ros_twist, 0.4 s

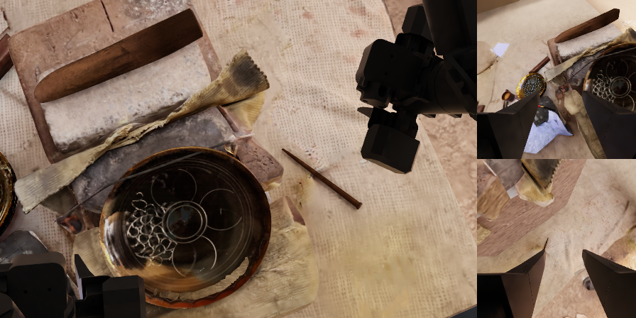R 351 -187 329, 45 30 -84, 73 -66 16, 47. L 277 231 419, 76 -11 -65, -27 -95 -15, 56. Camera 93 97 1193, 27 -11 -96, -38 -92 0

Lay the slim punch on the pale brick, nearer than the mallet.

right_twist: {linear: {x: -0.084, y: -0.050, z: -0.239}, angular: {x: 0.22, y: 0.20, z: -0.46}}
right_gripper: {position: 0.047}
left_twist: {linear: {x: 0.000, y: 0.000, z: 0.000}, angular: {x: 0.00, y: 0.00, z: 0.00}}
left_gripper: {position: 0.056}
